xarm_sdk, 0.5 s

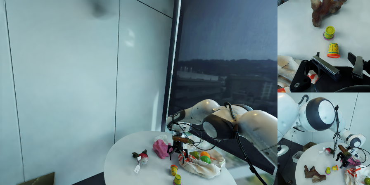R 608 -6 83, -41 28 -87, 52 85 3, 88. Camera -5 544 702, 94 -32 -15, -31 -95 8
arm.set_servo_cartesian([608.3, -6.3, 83.4, 178.1, -29.5, 149.3])
arm.set_gripper_position(846)

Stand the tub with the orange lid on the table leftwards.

arm.set_servo_cartesian([597.4, 13.2, 70.4, 180.5, -31.7, 143.5])
